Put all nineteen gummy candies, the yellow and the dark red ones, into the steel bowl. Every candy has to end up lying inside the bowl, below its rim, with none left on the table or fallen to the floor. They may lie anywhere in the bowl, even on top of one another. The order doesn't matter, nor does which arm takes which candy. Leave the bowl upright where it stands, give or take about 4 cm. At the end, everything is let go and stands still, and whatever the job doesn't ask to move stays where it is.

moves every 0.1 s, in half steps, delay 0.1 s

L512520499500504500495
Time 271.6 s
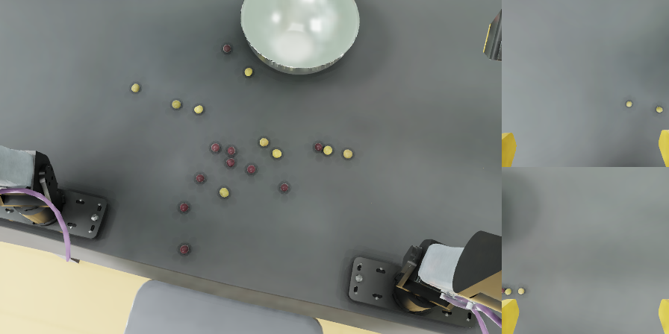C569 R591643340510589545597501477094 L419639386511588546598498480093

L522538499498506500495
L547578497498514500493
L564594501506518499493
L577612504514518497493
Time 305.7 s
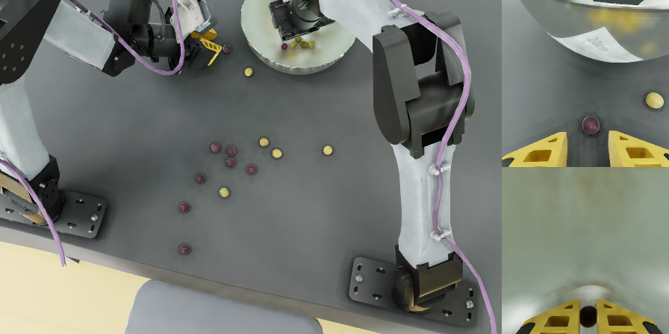C569 R520708395486592535594502533007 L488704394584546529533499406023

L498502499
L498502499
L498502499
L498502499
L498502499
L496502499
L496502499
R498492500502498500518 L509514496497502503500
R499482502504498501518 L523526494495506503500
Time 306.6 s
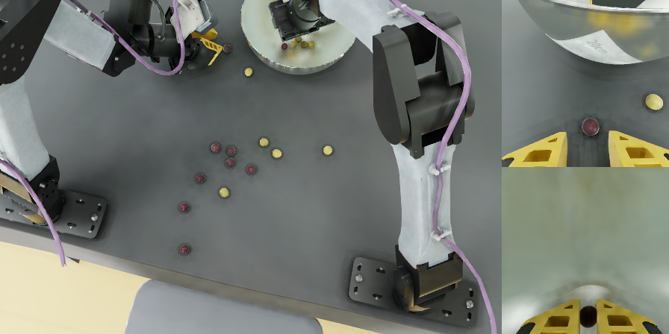C569 R521708395486592535594502533013 L488704393584546529532499405023

R499482502504498501511 L531534499493506504500
R499482502 L531542507491506504500
R499484502 L522538513493502504500
R499484502 L516534515495502503500
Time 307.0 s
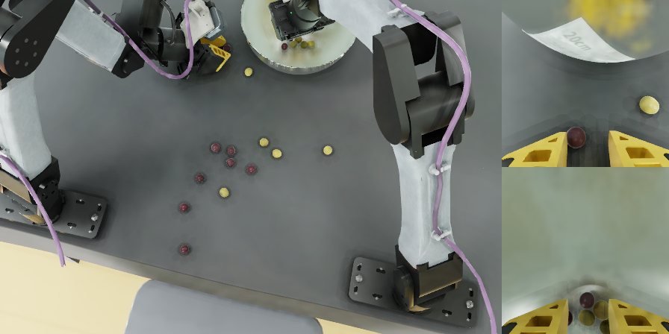C569 R521708395486592535594502533024 L492708393585548524529497404023

R500474500 L509532510493500504500
R501466498507500502500 L506532507493500504500
R505444488509500504500 L503528505493500504495
R509424479514500505500 L502530501493500504495
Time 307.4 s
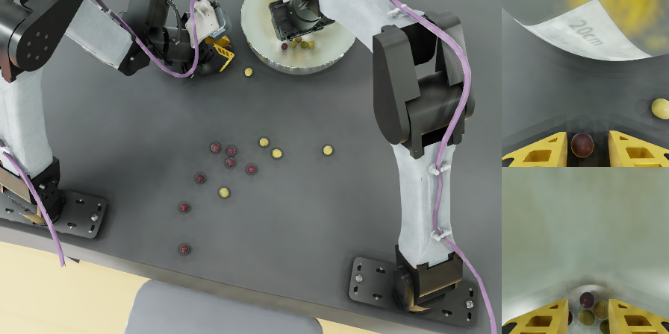C569 R521708394486592536594502533024 L494710394585548523528496404022

R515404461516500506500 L500528500493500504493
R517394451518500506500 L499526496493500504493
R518398440518498508500 L491512498495498503493
R518406432518498508500 L483498498497496503494
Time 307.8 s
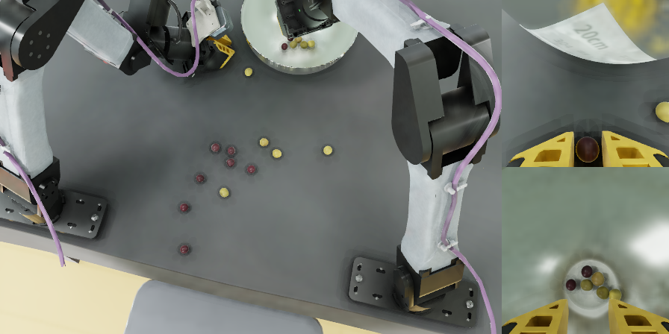C569 R523694388483589542594502533024 L494710394585548523528497404012

R516418422518496506500 L470464503500490500495
R513424419518494508500 L456428507504484499495
R512438417518494508500 L450392514504474499495
R509450413518492506500 L450376525502468501495
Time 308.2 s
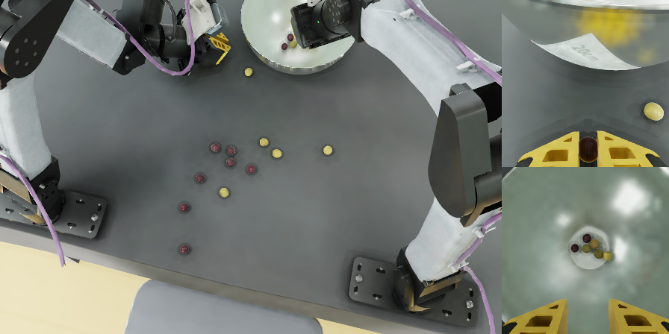C569 R528684375482586547594502533024 L491700394585545529531501405007

R504472415514492505500 L474394521488466509495
R500490418512490505500 L492418516475466516506
R503516421507490502500 L531448517461468526500
R503532421502490501500 L560468508455472534500
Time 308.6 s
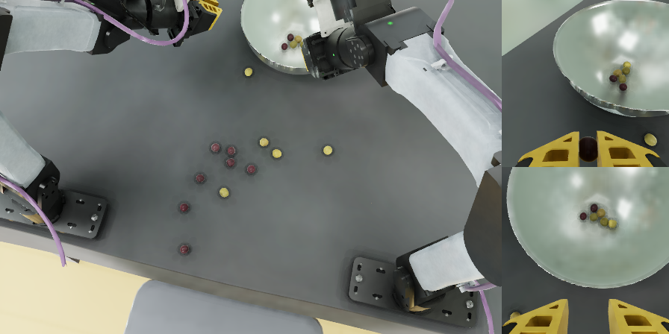C569 R531683359480586547593502536024 L491680398580546539543501410007

R501546428500490500500 L582508496447474546500
R500554432498490499500 L587554493442474558500
R502560440493490498500 L582612488439472571500
R501564446491492496500 L570640485443472576500
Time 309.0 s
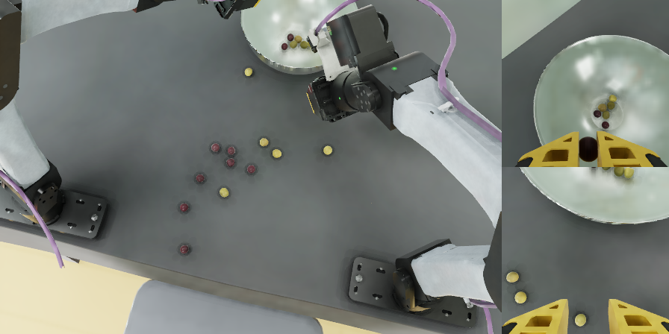C569 R534693346481590539592502540024 L513676400569565532547493412007

R498560459491492496500 L548646484455472575500
R496558468490492494500 L527644485464472571500
R495554481488494495500 L501624489474476560500
R497560486486496493500 L486602495479478550500
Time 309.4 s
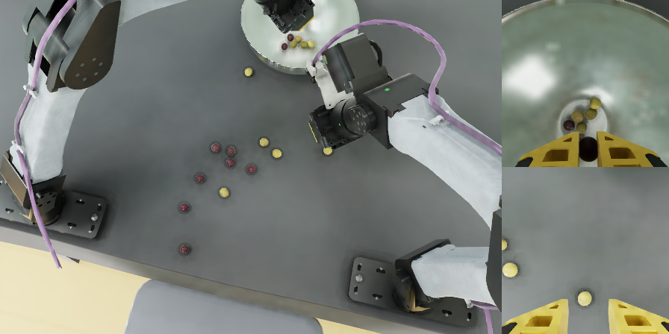C569 R535701339484594531591502541024 L528695398545586523555493417007

R499558486486496493500 L470572497484482537500
R499548486488496495500 L468550497490486527500
R496530491495496497500 L468534497493490520500
R494522493 L473528500494492516500
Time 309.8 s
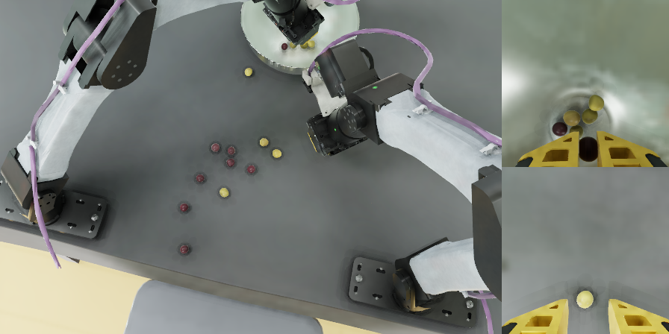C569 R536707338488596524591501541024 L527701397535591521559496419007

R495516495 L478526503495492514500
R495516495 L480526503495492514500
R494516493 L480526503495492512500
R494516493 L480526503495492512500
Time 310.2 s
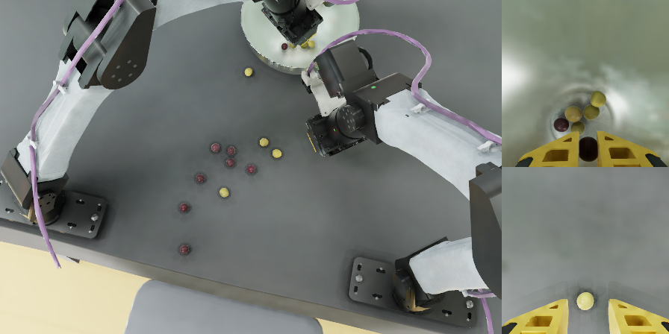C569 R535707338487596525591501542024 L527701397534592521559496420007

R497514495 L482526500495494512500
R498508499 L487518499496496509500
L494506501
L496498501
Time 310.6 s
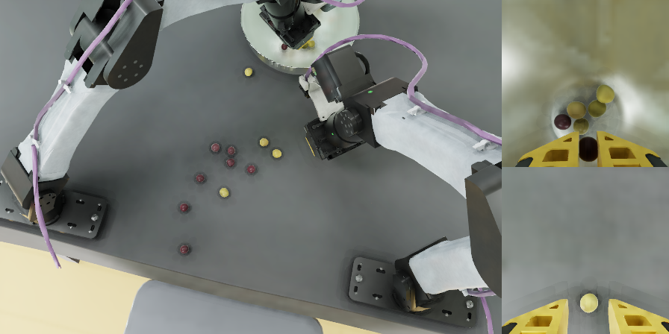C569 R535709337487596524590501543024 L525705397528594519561497421007

L500496502
hold
hold
R505512495495500497500 L502488501503500497517
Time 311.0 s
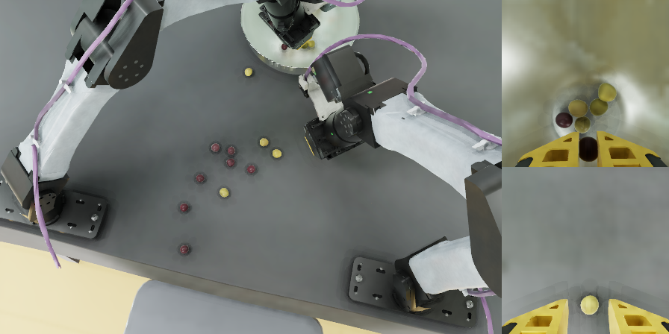C569 R535709337487596524590501543024 L525705397528594519562498421007

R506522492491502496500 L503478503503500495517
R508530490488502495500 L502462501506500492511
R509532487486502493500 L500444500508500490500
R509528487488502495500 L495418495511500485500
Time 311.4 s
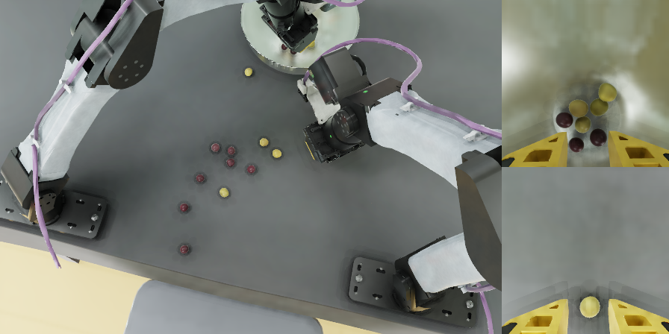C569 R536713336490598519590501543024 L524705397528594519562498421023

R508526490488502495500 L489394490514502482500
R508522490491502496500 L481372480515502478500
R506520492491502496500 L477366475517502477500
R506520492491502496495 L468376461517504477500
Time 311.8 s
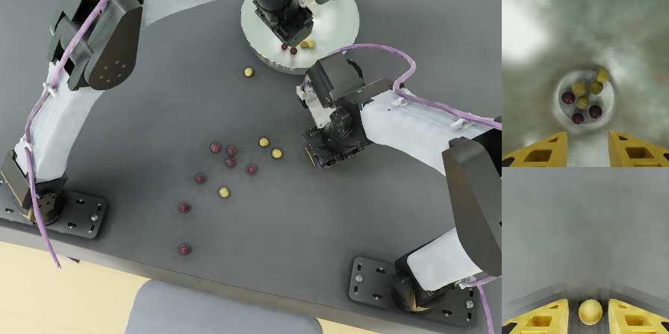C569 R536715334492598516590501543024 L520693394532592522562498421023

R508522490491502496495 L463390451515506478500
R508520492491502496493 L456410437514506480500
R508516492491502496493 L457418426514510480500
R509502494498502499493 L455434410514514480500
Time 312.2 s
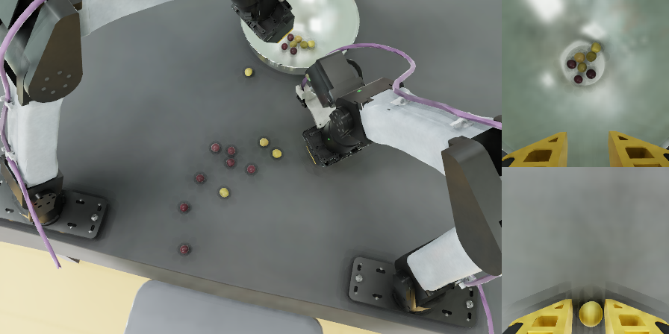C569 R536715335491598516590501543015 L511681385536590525560498420023

R511488493502502500494 L453446402514516480500
R510454508512506505495 L453464394512518481500
R510420524523508511495 L454476390512522481500
R504382550531510515495 L459492382510526481500
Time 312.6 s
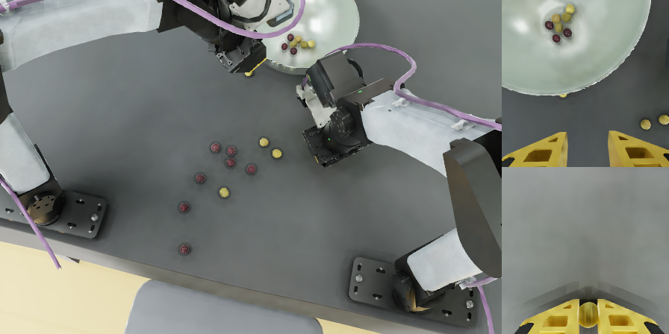C569 R535712336489597520590501543008 L501678367541588523553498415023

R503362569532512515495 L462500380510528483500
R496358592526512512495 L468512380508532484500
R492360601521512509506 L473518381506534484500
R489388604509510504500 L474526387504536484500
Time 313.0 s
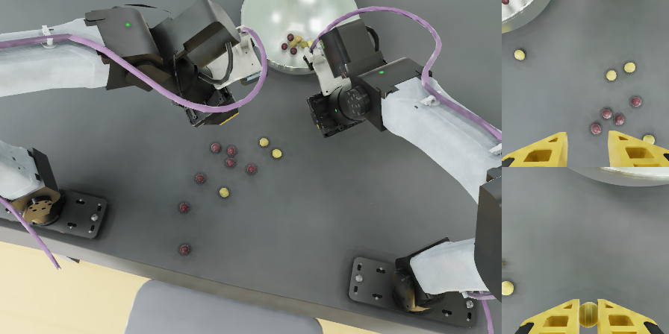C569 R533693350483591537592502539008 L493682345545588517538498408023

R488426602495508497500 L475530389505538486500
R488480600479508491500 L479534396503538487500
R489510596472508488500 L480536402501538489500
R492544586468506487500 L482538418501532494500
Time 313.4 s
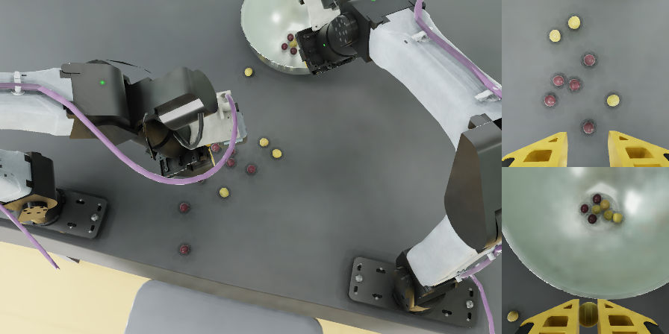C569 R527686370485592535593502536008 L487690327546588506518498402023

R496564575466506486500 L484540428501530496500
R502578557464506486500 L488540450500522500500
R505584544466504486500 L489542464499516502500
R510570524470504489500 L491546482500508508500
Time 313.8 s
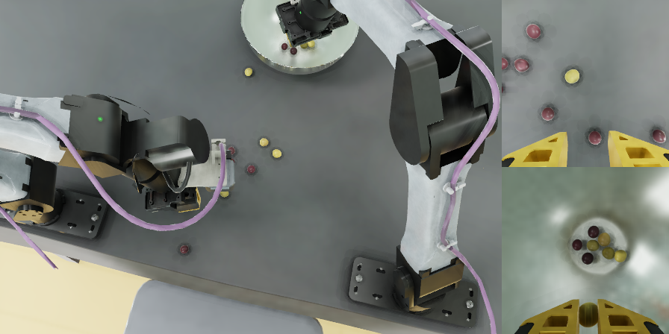C569 R523700383491597522594501535008 L483697317542591500505498400023

R515554511475504492500 L491556488499506515500
R518526500482504494500 L490552494499504515500
R518508498489504497500 L491540496500502508500
R517496496491504498500 L495524497
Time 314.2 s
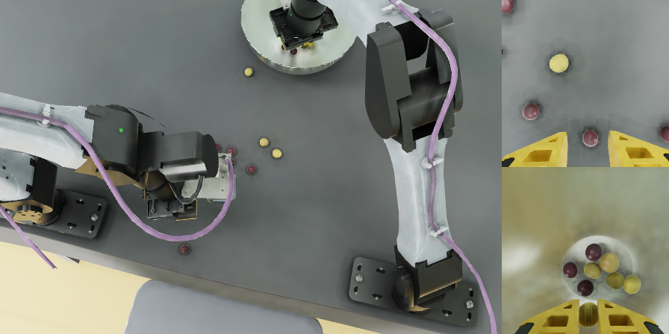C569 R523708385494599513594501535008 L481705316531595499504498400023

R516494496493504498500 L497514497
R516494496493504498500 L501508496
R516494498493504498500 L501508496
R516494498493504498500 L499508496
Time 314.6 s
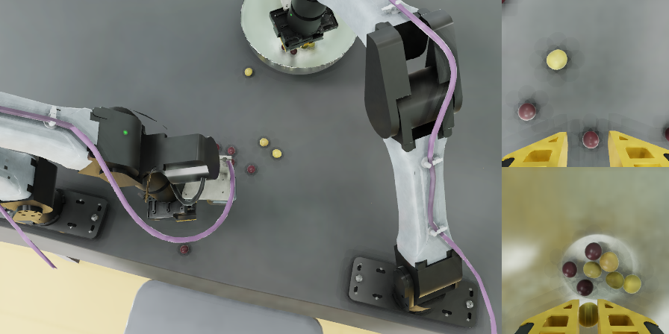C569 R523708385494599513594501535008 L481705316531595499504498400023

R516494498493504498500 L499508496
R516496496493504498500 L500506498
R513500493496502499500
R505502495 L506496499
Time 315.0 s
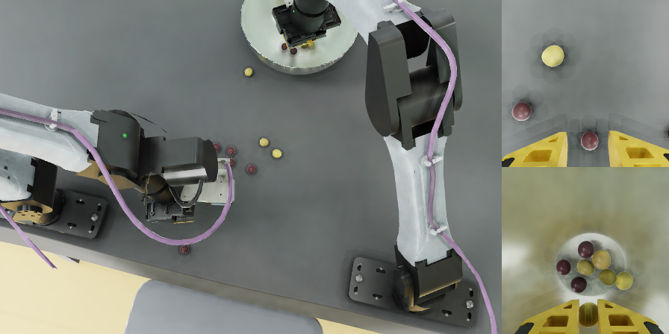C569 R525707385495599511594501533008 L481707316532595499503498400023

R501502496 L504496499
R499502496 L502496500
R499502496
hold
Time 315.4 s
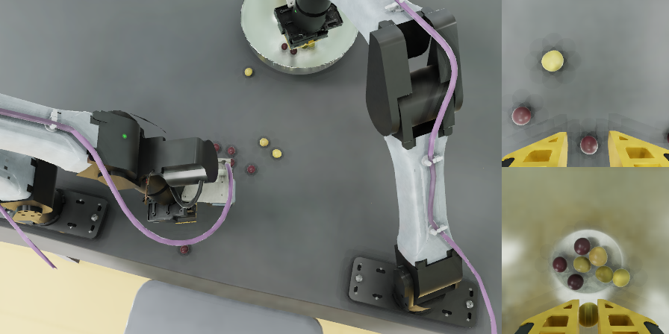C569 R525707385495599511594501533008 L481707316533594499503498400023

hold
hold
hold
hold
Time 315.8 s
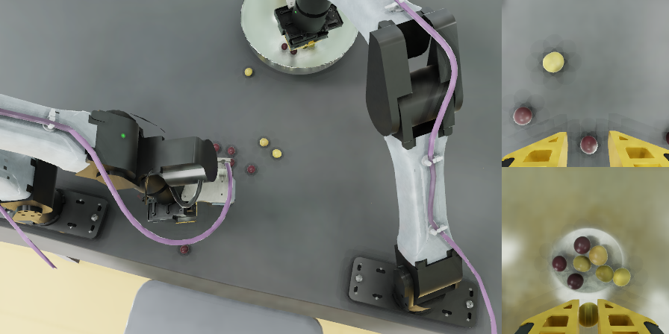C569 R525707384495599510594501533008 L482706316533594499503498400023

R497496503
R497496503
R497496503
R497488505502500501517 L487514499500502508500
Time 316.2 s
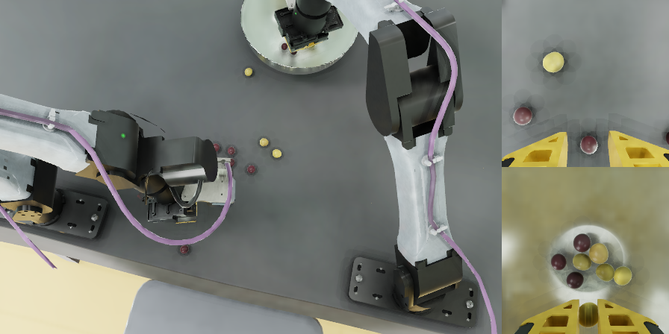C569 R525708384496599510594501533008 L482706316533594499503498400023

R496478507505500503517 L479528497499502515500
R496478507507500502511 L472538497498502519500
R496478507507500502500 L470546497499502523500
R498478507 L472544497499502523500
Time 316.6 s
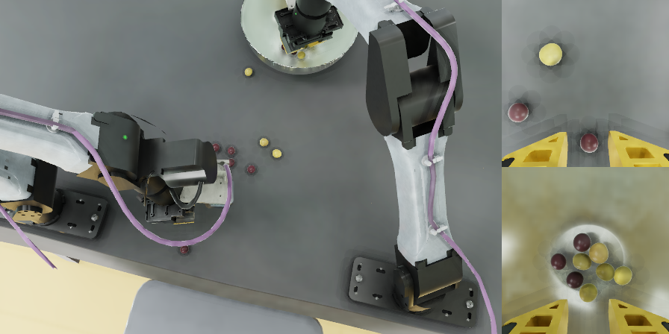C569 R526708384496599510594501533024 L479710316529596499503498400023

R498478507 L479538497499502521500
R498478507 L483530496498502519495
R498480507 L485526498500502516495
R496464507509500504500 L485522498499502513493
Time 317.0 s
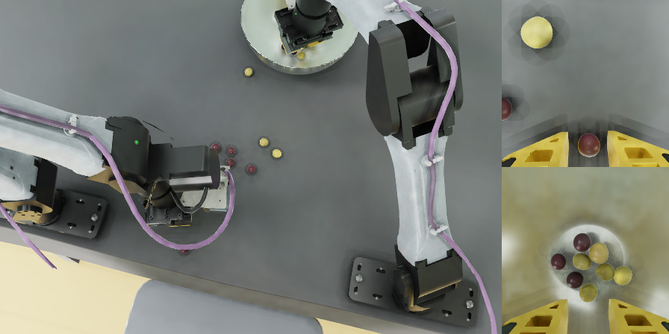C569 R525707384496599510594501533024 L478713315523597499503498400019

R496450507514500505500 L485522498499502513493
R497422503520500507500 L486510501499500506493
R498406499525500510500 L486500503500500500494
R503398487531500511500 L495472520501492485495
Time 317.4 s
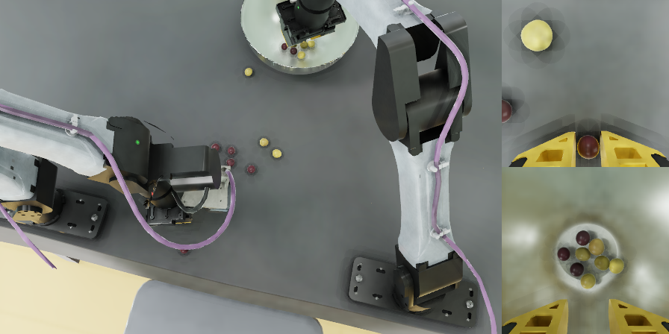C569 R526698383493598517594501533024 L478713315524597499503498400009

R505396480534500512500 L505444536501484471495
R509406463534500512500 L525416574505468462495
R510414456536500514500 L530408604505456462495
R510434442534498514500 L530414631506448474495
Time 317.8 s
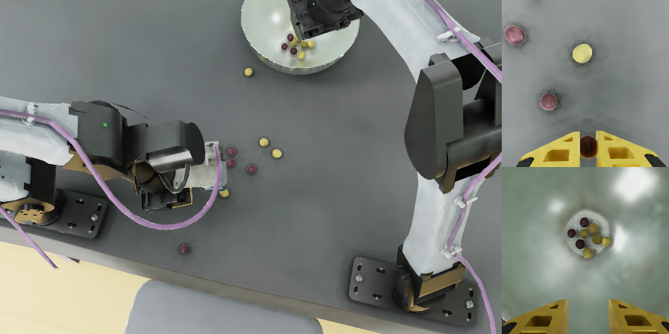C569 R529683375488594531594501533024 L479702325542591505518498402006

R507446436534496514500 L537408643507446478506
R499468430534494514500 L548406653506450482500
R491482428532490515500 L547418657506452490500
R476504428530486513500 L551440658501460498500
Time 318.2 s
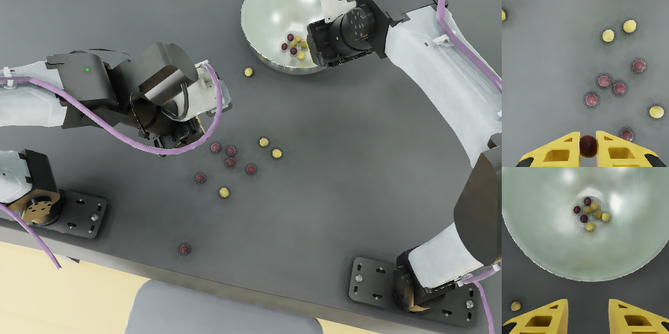C569 R532678359482589543593502536024 L485687350549584523547497412006

R467514434528482514500 L559452654500466500500
R449528443524478513500 L576466650499474502500
R436536450519474512500 L591480642499482502500
R419546462512472507500 L608506630497490503500
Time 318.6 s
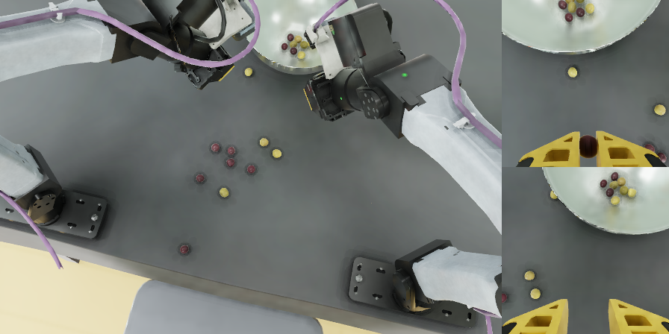C569 R529685344474585546588502547024 L496680375545584531560497420006

R412554470507470504500 L616528618495494505500
R413558482502474501500 L618558601494498508500
R417568490495476497500 L616578587494500508500
R435576497490484494500 L604594569494502508500
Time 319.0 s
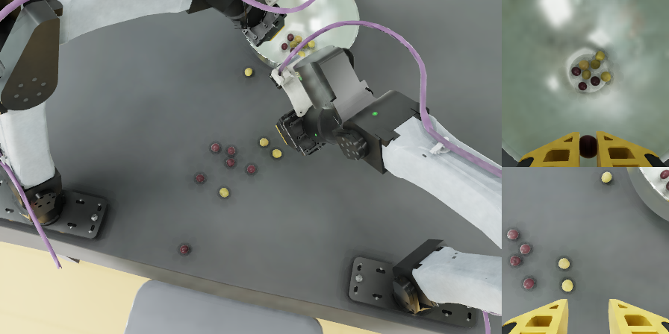C569 R518693337467586540579502561024 L516686393543585531562497422006

R451574500490488492500 L594600555494502508500
R472566503490494492500 L569588539494502508500
R482564500489498490500 L551574524494502508500
R490556500490500492500 L529552507496502507500
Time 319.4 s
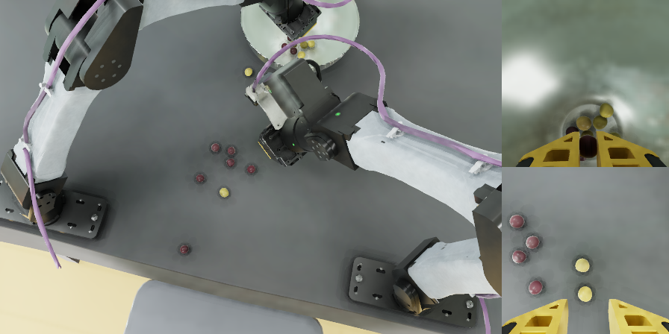C569 R514703335471590532576502565024 L528700401541587529562498421006

R492548500492500494500 L515536502495500505500
R490534502 L506528501497500505500
R490526502 L505524503
R490522502 L505526503
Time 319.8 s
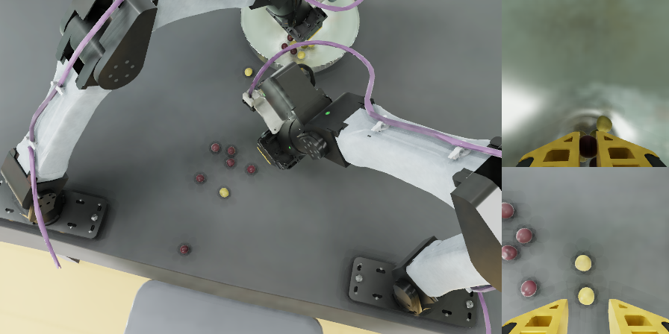C569 R514706335473592530576501565024 L530701401540587529561498421006

R490522502 L505524503
R492522502 L505524503
R492522502 L504522501
R494518501 L500516498
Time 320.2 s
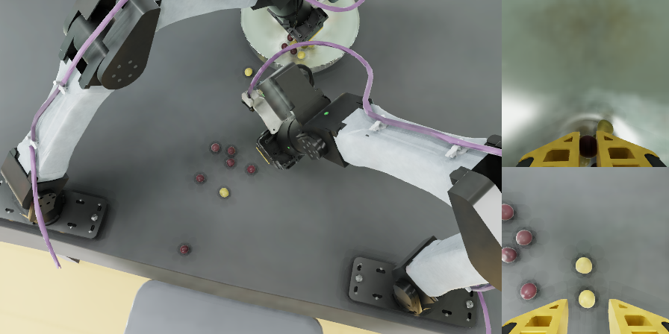C569 R514708335473592529576501565024 L530703401540587528561498421006

R496508501 L500506498
R497502503
hold
hold
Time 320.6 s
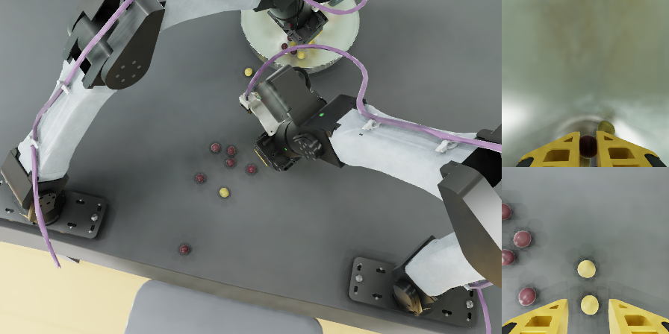C569 R513709335473592529576502565024 L530704401539588528561498421006

hold
hold
R506512499497500495500 L502490501500500498518
R507524496492500494500 L502480501501500496518
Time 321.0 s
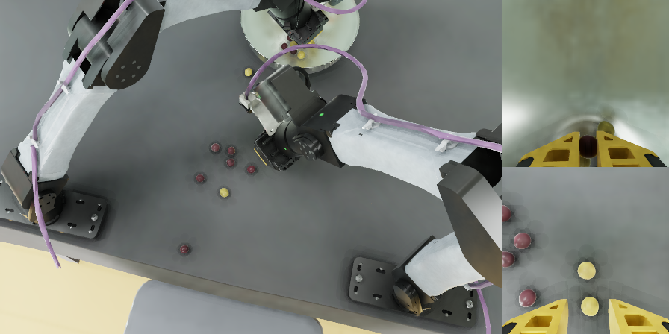C569 R513709335473592529576502565024 L530704401539588528561498421012

R509532494491500490500 L502482501501500496511
R511532493489500490500 L502486500
R511528493492500492500 L498474500
R509526494492500492500 L494462499503500495500
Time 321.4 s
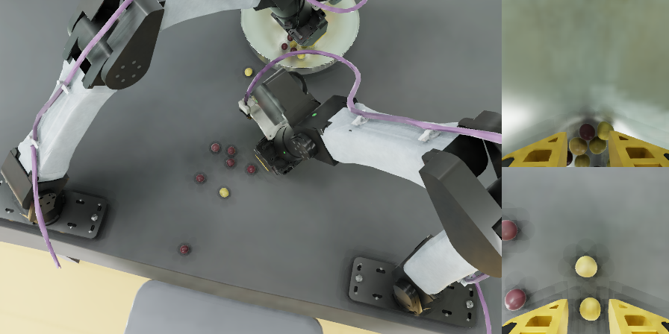C569 R514715333478595524576502565024 L530704401539588528561498421023

R509522494492500494500 L483436496506498490500
R509522494492500494500 L473410492507498488500
R511524493492500494495 L453382483511498485500
R511526493492500492495 L441360479514496482500
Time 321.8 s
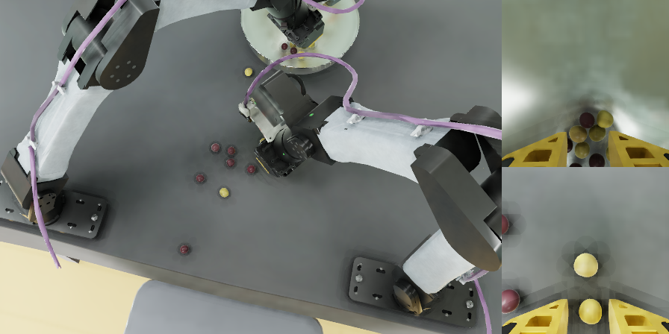C569 R515716333479595523576501565023 L527700399539588528562498421023

R509522494492500494493 L422360470514496482500
R510520491492500494493 L410372469514494482500
R517508492495502497493 L394396462513492485500
R521494493498504499494 L387412458511492485500
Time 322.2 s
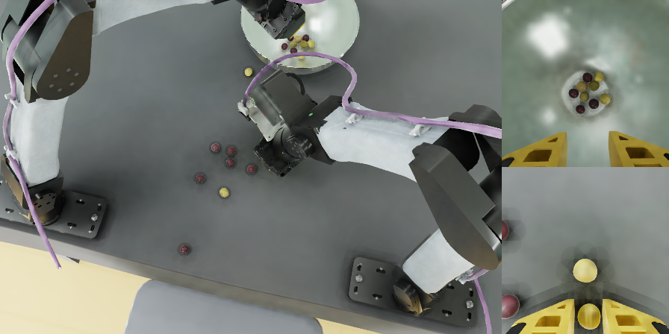C569 R514716334478595524576501565013 L514682391543585532562498422023

R534462506508510506495 L386430448511494485500
R543428516516514515495 L391442440513496485500
R552388545526524520495 L403462425511500485500
R552360570533528525495 L415476416511506485500
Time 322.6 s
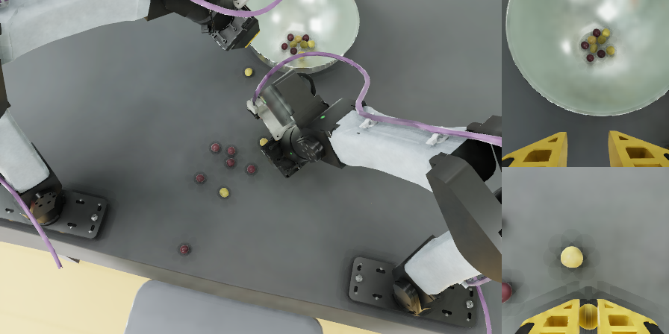C569 R518709337475591532580502560008 L495676380544583534564498423023

R550362585528530520495 L437498404509514487500
R543366599522530515506 L455514394507520488500
R525382619515526509500 L482530379504532493500
R516406630507524504500 L498540375503538495500
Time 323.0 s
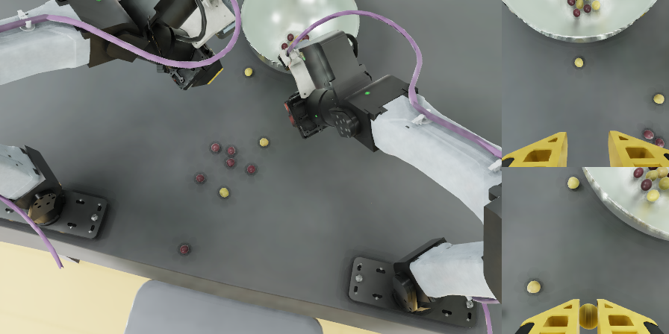C569 R523690353472583549589502546008 L485679362547583530557498418023

R506466634493520496500 L509548378500542500500
R505512631482518492500 L512556382499544502500
R500548624477514489500 L513558396498540507500
R499562620477512489500 L513558404496538509500
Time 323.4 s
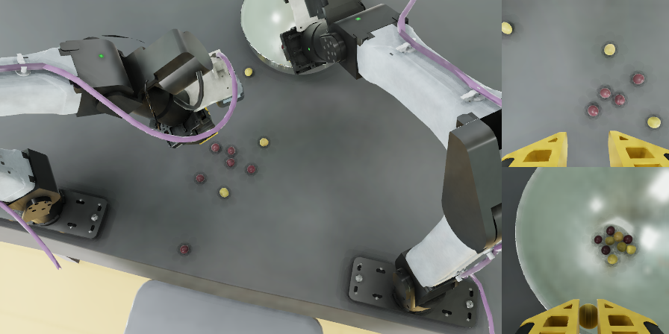C569 R521691376479585547592502538008 L487690341546587516536498407023

R494568602479508491500 L508558432497528511500
R495570588481508490500 L501566452496520516500
R500558560484506492500 L492566475496510517500
R504544542486504493500 L488562486496506517500
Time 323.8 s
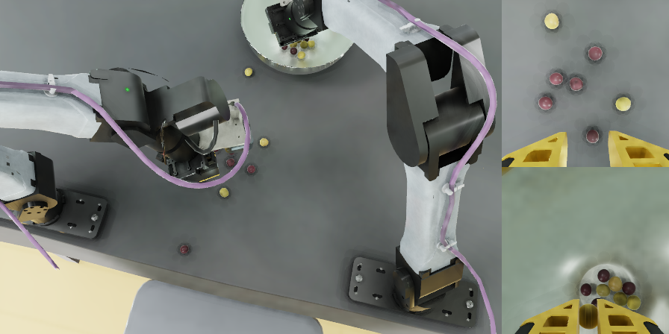C569 R517704391483590539593502535008 L488699331538592507524498403023

R512522522491504496500 L486550493497504513500
R515506513493504498500 L486540495496502509500
R516496506495504497500 L489524497
R516494506 L491516498
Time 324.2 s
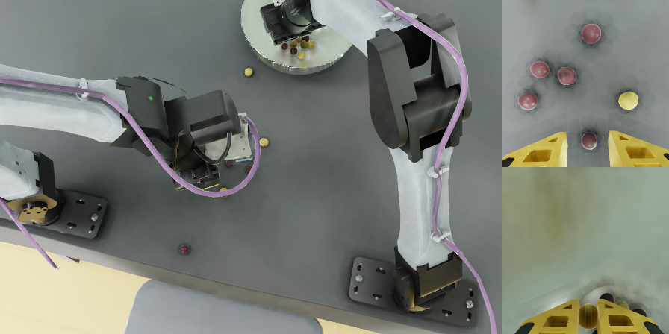C569 R517708393485592537594502535008 L487705330530595505523498403023

R516494506 L493510498
R516496506 L493510498
R516496506 L493510498
R516496506 L493510498
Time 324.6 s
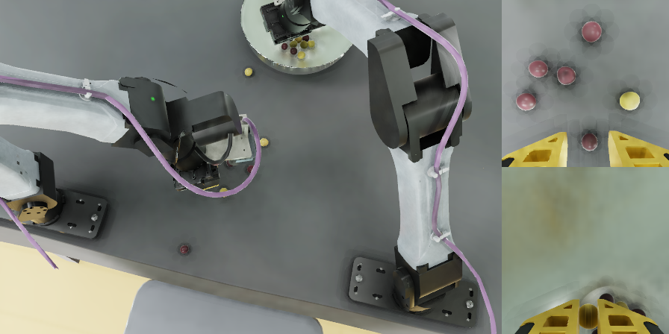C569 R517708393485592536594502535008 L487706330530595505523498403023

R516496504 L493508498
R511498501
R506500499 L501496498
L504494499
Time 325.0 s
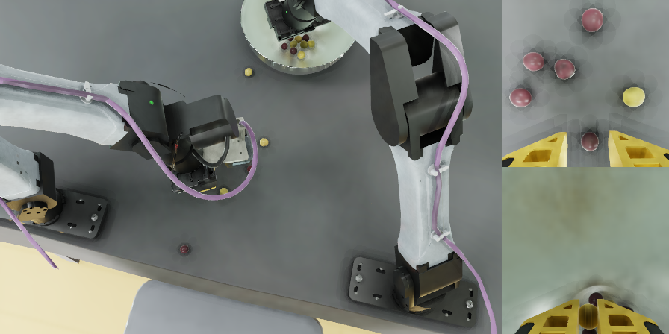C569 R519707394486592536594501533008 L486707330529595505523498403023

L504494499
L501494498
L501494498
L500496498
